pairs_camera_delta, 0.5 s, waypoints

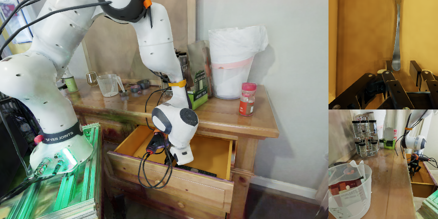R 14 265 767, -19 70 68, 37 -59 71, 31. Camera 360, -10 -89 -45

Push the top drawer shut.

position x=-12 y=-106 z=-57 rotation rx=+0.6 ry=+0.3 rz=+0.1 grip=-1
